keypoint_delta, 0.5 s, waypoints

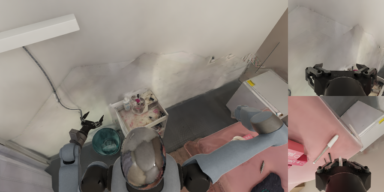R 780 1085 491, 73 68 11, 21 -37 90, 9. L -336 971 513, 26 27 93, 96 -3 -26, 103. Camera 1398, -2 83 55, 100 2 0

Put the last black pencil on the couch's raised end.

R515500492488509515484516499
